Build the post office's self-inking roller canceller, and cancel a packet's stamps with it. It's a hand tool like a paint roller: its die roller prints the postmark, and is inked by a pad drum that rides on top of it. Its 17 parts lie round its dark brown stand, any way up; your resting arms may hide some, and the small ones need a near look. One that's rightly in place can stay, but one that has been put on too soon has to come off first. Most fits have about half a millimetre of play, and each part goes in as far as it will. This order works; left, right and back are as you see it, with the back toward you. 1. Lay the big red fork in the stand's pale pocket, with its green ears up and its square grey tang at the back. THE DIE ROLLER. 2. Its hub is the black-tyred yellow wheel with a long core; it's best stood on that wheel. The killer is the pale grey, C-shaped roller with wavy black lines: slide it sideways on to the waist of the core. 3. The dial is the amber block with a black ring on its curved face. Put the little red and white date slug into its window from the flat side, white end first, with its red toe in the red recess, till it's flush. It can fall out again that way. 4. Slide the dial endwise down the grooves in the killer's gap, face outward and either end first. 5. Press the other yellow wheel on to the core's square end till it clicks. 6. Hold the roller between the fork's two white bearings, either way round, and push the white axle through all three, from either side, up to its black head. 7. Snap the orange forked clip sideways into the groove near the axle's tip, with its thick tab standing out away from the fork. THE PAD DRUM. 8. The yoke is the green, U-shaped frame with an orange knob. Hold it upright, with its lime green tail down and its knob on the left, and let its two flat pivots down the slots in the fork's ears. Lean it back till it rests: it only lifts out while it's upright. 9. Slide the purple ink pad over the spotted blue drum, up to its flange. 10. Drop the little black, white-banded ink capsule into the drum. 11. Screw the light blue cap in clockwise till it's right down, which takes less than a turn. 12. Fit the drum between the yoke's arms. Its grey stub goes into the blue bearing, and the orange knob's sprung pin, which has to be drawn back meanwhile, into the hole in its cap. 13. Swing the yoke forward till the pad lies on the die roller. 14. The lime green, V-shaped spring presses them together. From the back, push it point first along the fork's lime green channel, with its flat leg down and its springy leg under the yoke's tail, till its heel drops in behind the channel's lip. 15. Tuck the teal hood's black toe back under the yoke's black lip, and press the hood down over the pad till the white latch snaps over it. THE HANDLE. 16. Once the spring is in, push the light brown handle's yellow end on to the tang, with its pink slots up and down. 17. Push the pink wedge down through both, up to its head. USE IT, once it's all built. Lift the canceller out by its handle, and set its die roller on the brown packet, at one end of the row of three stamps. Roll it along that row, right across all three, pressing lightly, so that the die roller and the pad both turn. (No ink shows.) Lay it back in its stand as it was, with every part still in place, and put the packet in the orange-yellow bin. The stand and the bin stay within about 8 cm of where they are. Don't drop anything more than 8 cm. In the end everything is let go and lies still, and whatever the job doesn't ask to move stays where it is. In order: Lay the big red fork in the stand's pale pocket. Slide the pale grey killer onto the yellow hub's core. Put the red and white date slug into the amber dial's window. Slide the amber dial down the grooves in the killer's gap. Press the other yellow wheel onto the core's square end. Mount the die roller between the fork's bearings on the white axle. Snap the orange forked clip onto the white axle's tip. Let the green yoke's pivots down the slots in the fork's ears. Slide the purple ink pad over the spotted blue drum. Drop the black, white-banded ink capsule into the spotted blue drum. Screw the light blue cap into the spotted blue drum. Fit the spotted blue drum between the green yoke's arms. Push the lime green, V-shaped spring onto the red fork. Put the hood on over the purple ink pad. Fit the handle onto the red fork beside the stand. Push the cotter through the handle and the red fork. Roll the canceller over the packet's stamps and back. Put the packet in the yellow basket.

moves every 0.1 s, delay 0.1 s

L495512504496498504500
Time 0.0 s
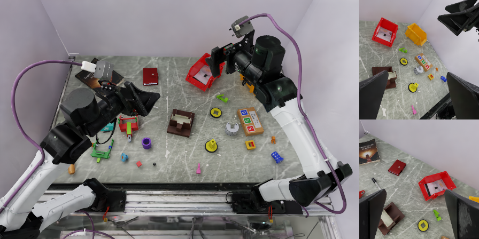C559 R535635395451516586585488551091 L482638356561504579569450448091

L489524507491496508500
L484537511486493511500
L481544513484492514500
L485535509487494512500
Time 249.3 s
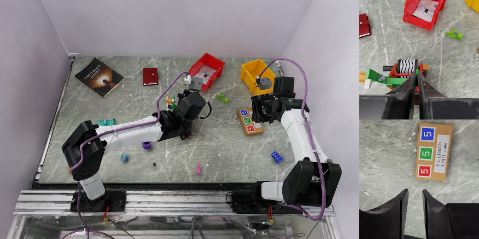C559 R583703376485583554596500527024 L518689385522534592597502476004

L502510500
L501510499
L501510499
L501510499
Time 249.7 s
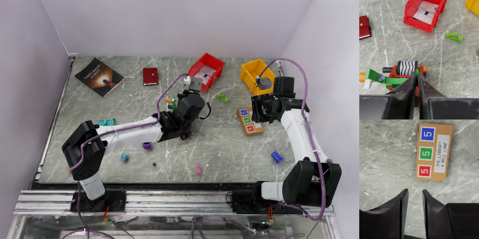C559 R583703376485583554596500527024 L518689386522532592597502476004

L501510498
L502510498
L502510498
L501510498
L501510498
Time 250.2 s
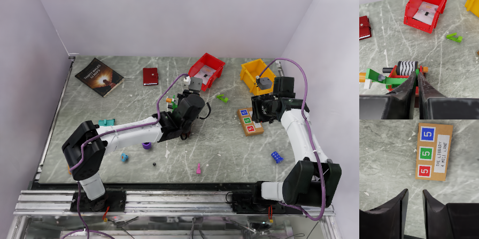C559 R583703376485583554596500527024 L518689386522531592597501477004

L501509498
L501509498497501501496
L501509498497501501496
L501509498497501501496
L500509498
L501508498
L501508498
L501508498
L500508498
L501508498
L501508498
L501508498
L501507498
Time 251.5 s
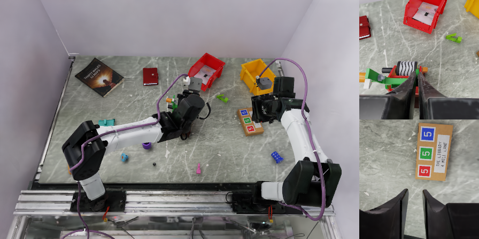C559 R583703376485583554596500527024 L518689386522531592597500477004

L501507498
L501507498
L502504497
L503501496
L503501496
L503502496
L504502495
L505503493
L505502494
L504502494
L504502494
L504502494
L504502494
L504502494
L503504496
L502506498
L502506498
L502507497
L502507498
L502507497
L502507497
L502507497
L502507497
L502507497
L501507497
L501507498
L502507497
L502507497
L502507497
L501507497
L501504497
L501502497497501500496
L501499497497501500496
L501496497497501499496
L501493498497501499496
L501490498497502498496
L502492497497502499496
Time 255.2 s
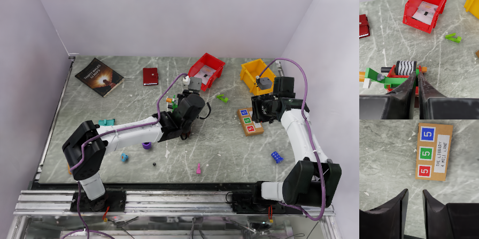C559 R583703376485583554596500527024 L518689386522533592597499477004

L502494497
L502493497
L502493497
L502493497
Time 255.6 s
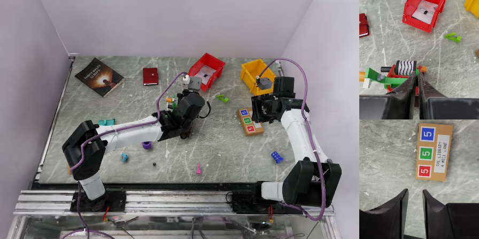C559 R583703376485583554596500527024 L518689386522533592597499477004

L502493497
L502493497
L501494497
L501494498
L500495499
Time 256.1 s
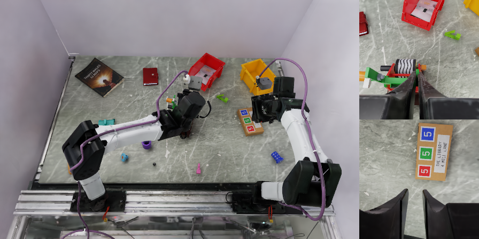C559 R583703376485583554596500527024 L519689385523535591597499476005

L501494499
L501494499
L500494500
L500495500
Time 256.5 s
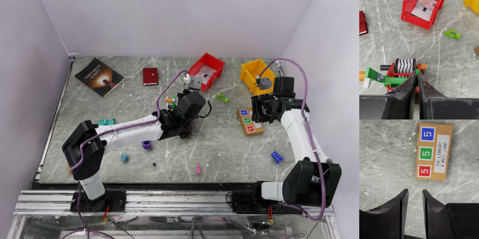C559 R583703376485583554596500527024 L519689385523536590597499476005

L500495500
L500495500
L500495500
L500495500
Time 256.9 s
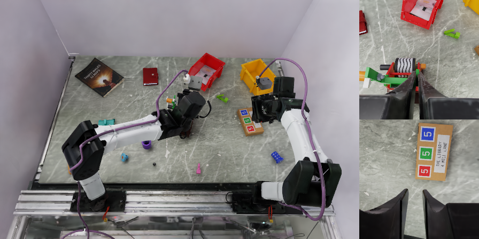C559 R583703376485583554596500527024 L519689385523536590597499475005

L500496501
L500496501
L500496501
L500496501
L500496501
L500496501
L500496501
L500496501
L500496501
L500496501
L500496501
L500496501
L500496501
L500497501
L500497501
L500497501
L500497501
L500497501
L500497501
L500497501
L500497501
L500497501
L500497501
L500497501
L500497501
L500497501
L500498501
L500498501
L501498500
L501498501
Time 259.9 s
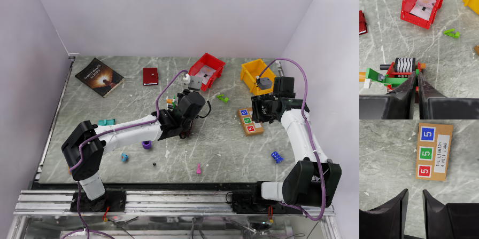C559 R583703376485583554596500527024 L519689385524536590597499475004

L501498500
L500501500
L500504500
L500504500
L500507500
L500510500
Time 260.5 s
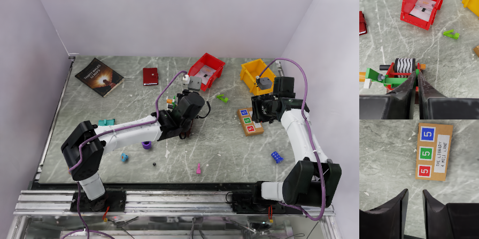C559 R583703376485583554596500527024 L519689385524535591597498475004

L500510500
L500509500
L500508500
L500508500
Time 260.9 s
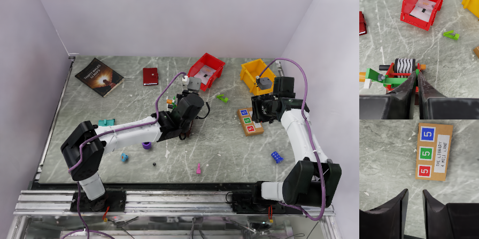C559 R583703376485583554596500527024 L519690385524534591597498475004

L500507500
L500507500
L500507500
L500507500
L500507499
L500507500
L500506500
L500506500
L500506500
L500505500
L500505500
L500505500
L500505500
L500505500
L500504499
L500504499
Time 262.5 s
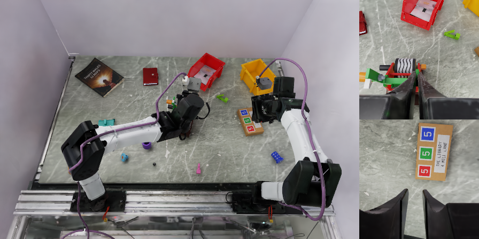C559 R583703376485583554596500527024 L519691385523534591597498476004

L500503499
L500503499
L500503499
L500503499
L500503499
L500503499
L500503499
L500502499
L500502499
L500502499
L500502499
L500502499
L500505499
L500508499
L500511499
L500512499
L500507499
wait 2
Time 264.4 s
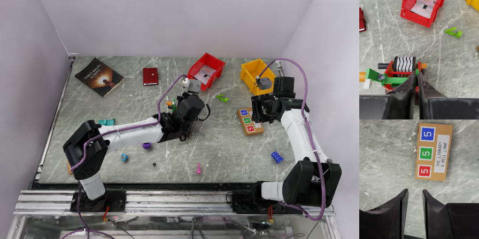C559 R583703376485583554596500527024 L519693385523535591597499476004

hold
hold
hold
hold
hold
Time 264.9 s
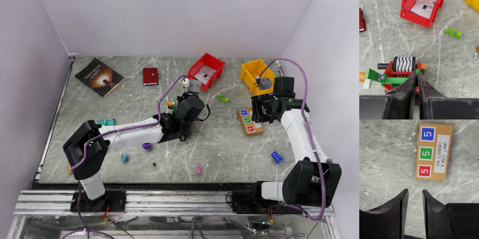C559 R583703376485583554596500527024 L519693385523535591597498476004

hold
hold
L499502496505500500496
L499502493510500500496
L498502491513500499496
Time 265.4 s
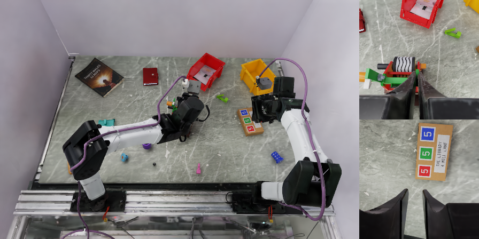C559 R583703376485583554596500527024 L519693384524531592597498476004

L498502491514500499496
L498502493511500499496
L498502493511500499496
L498503493511500499496
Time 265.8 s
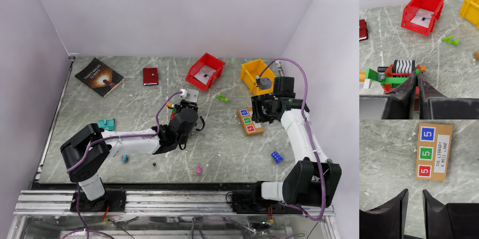C559 R583703376485583554596500527024 L518693382525518595597498475004

L498503494510500499496
L499503496506499500496
L500503498503499502496
L501503499501498502496
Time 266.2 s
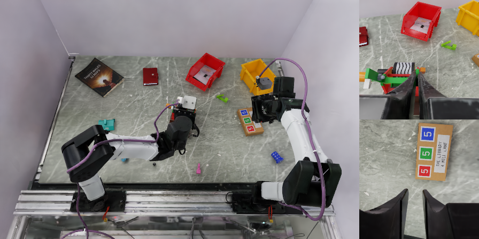C559 R583703376485583554596500527024 L517694380526509596597498474004

L500502500
L500502500
L500502500
L500502500
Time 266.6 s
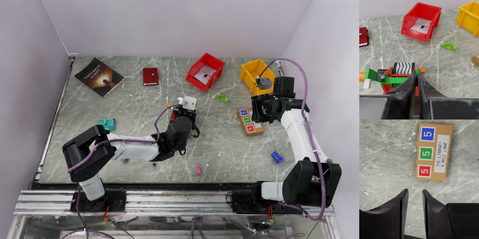C559 R583703376485583554596500527024 L518694380526509596597498475004

L500502500
L500502500
L500502500
hold
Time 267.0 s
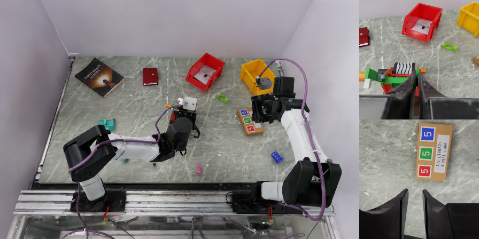C559 R583703376485583554596500527024 L517694380525508597597498475004

hold
hold
hold
hold
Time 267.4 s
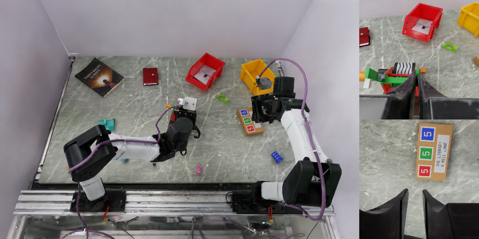C559 R583703376485583554596500527024 L518694380524508597597498476004

hold
L500502500500501501514
L500502500500501501512
L500501500500501501511
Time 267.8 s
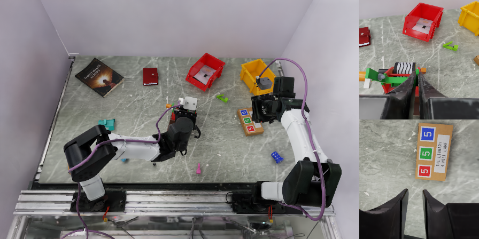C559 R583703376485583554596500527024 L517697380524512596597502476015

L500490501502500496500
L500478502504500492500
L500477502505499492500
L500477502505499492500
